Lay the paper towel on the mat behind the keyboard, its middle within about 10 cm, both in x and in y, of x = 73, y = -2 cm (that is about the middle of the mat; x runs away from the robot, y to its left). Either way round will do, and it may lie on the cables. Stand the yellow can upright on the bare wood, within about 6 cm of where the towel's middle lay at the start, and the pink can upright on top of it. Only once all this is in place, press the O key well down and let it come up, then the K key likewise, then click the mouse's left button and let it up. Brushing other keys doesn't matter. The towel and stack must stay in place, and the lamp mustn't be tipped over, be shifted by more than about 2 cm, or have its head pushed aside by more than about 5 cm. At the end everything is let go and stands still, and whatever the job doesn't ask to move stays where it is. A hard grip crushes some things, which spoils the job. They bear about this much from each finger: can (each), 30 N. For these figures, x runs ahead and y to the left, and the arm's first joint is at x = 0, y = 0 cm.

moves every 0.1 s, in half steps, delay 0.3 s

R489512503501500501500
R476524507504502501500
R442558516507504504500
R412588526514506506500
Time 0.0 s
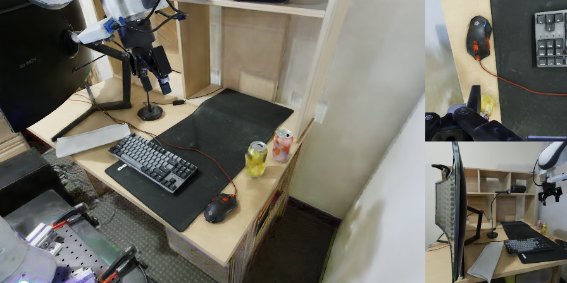C540 R465572381522596482433528569089e379482299

R387612529517508506500
R374624528518510507500
R369626525521510507500
R369624522523512506500
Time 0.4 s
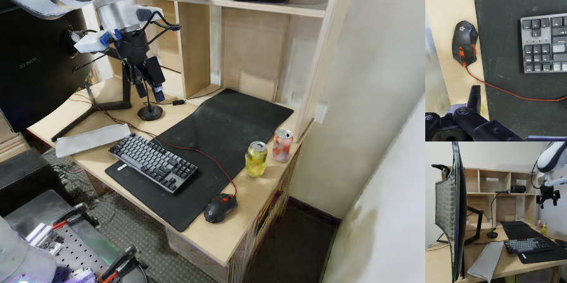C540 R458580384519597485433525570089e379482299

R370620523523512506500
R370620526521512504500
R370616535520514506500
R369616542517514506500
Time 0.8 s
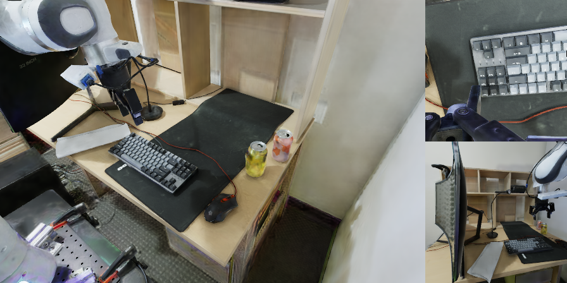C540 R441597389515598491434517574089e378482299

R367610554517516506500
R366606567516518504500
R363598579513518504500
R365592588510518501500
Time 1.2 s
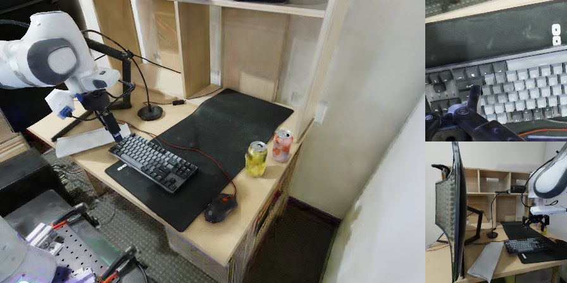C540 R419617395513599501438507578089e380482305

R368582603507520501500
R371576617507524501500
R376568622506524503500
R376566622503524503500
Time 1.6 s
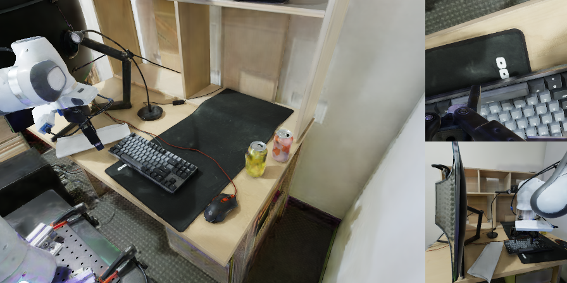C540 R398630405515599506444503583089e385483320

R404554597500520500500
R434542575499516499500
R472528548499512496500
R497516528499508496500
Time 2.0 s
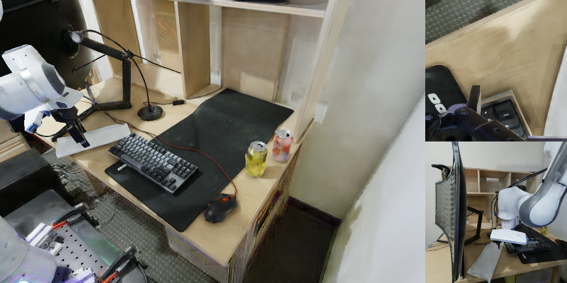C540 R381638418514599509451499587089e391489337

R510506516500504494500
R513502507500504494500
R511500503500502494500
R510498501500502494500
